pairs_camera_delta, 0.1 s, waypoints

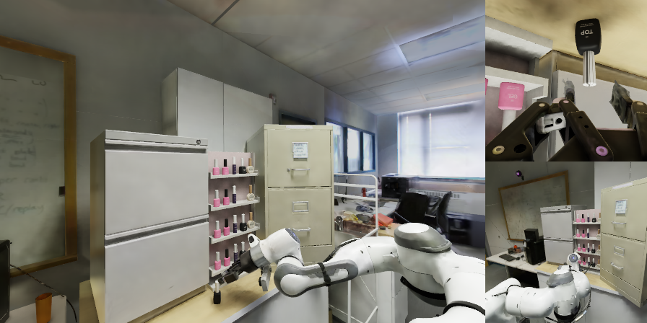R -87 483 800, -79 58 20, -25 -1 -97, 46. Camera 573, -1 -100 1

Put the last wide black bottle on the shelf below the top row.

position x=-14 y=+32 z=+4 rotation rx=+0.3 ry=-0.1 rz=+0.5 grip=-1
